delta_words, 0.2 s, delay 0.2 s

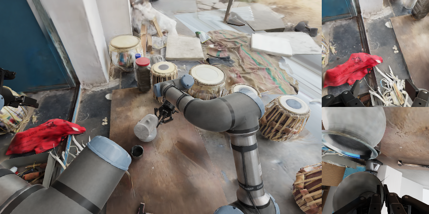R -16 759 581, -51 36 -78, 86 21 -47, 9. L -573 518 498, 3 87 48, 100 -2 -3, 87. Camera 938, 1 72 69, 100 -1 0

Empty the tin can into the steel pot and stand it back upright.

R right 26 up 2 near 15 tipaway 22 ccw 10 tipleft 6 close 9
